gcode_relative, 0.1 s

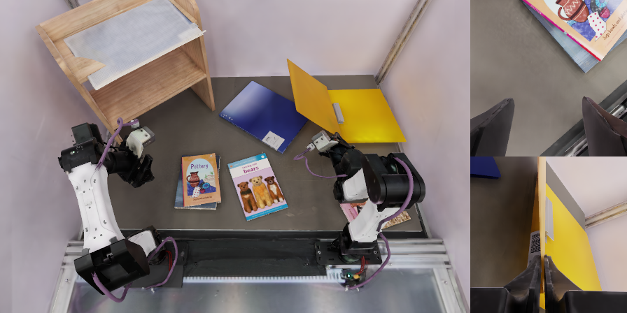R 390 -312 98, 99 11 -9, 14 -61 78, 3. L 206 315 210, 45 -45 -77, -69 -72 1, 59. Camera -166 12 954, 48 4 -87, 0 -100 -4

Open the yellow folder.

T1 G91 G1 X-0.6 Y1.4 Z-3.3 A-3.9 B0.1 C0.8 S0.0
T2 G91 G1 X0.0 Y0.0 Z0.0 A0.0 B0.0 C0.0 S59.9
